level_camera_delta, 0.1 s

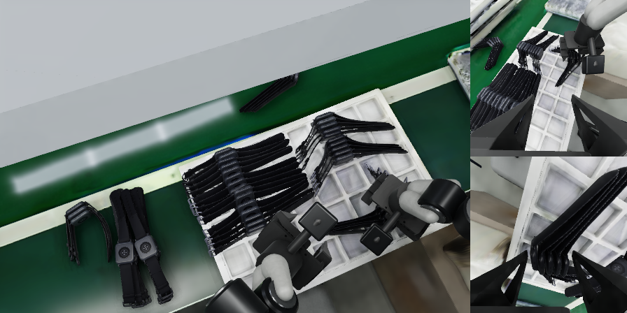R 308 846 173, 0 100 0, -75 1 66, 77. L 124 730 116, 51 69 52, 71 0 -70, 64. Camera 891, 0 94 33, 100 0 0

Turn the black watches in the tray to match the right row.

R502502501500501500489 L500502499500500501501
